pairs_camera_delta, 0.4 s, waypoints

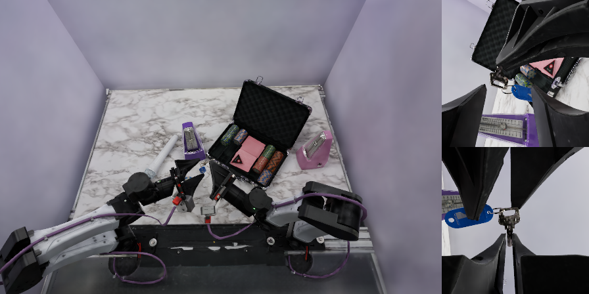R -31 60 753, -81 -58 10, 11 -32 -94, 7. L -71 74 750, 92 -32 21, 21 88 43, 54. Camera 905, -2 -50 -86

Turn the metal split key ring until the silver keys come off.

R: position x=+1 y=+0 z=+3 rotation rx=-0.4 ry=+0.6 rz=+0.2 grip=-7 | L: position x=-2 y=-3 z=+4 rotation rx=+4.3 ry=-1.5 rz=-0.7 grip=-1
